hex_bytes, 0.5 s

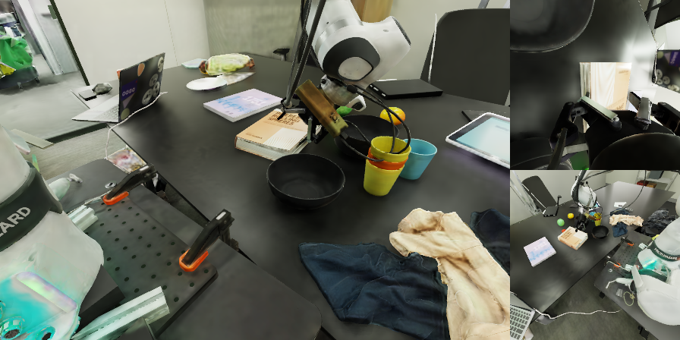R 89 339 657, -54 77 35, -63 -64 43, 90. Camera 407, -2 59 81, 100 3 0

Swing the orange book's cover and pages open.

8E5BC361C800800800004
